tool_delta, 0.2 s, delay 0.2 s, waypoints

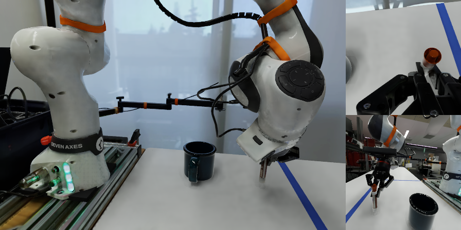R 260 292 553, 21 74 64, 95 1 -31, 16. Camera 385, 0 28 96, 100 -1 0

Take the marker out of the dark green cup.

R499500500499499500484
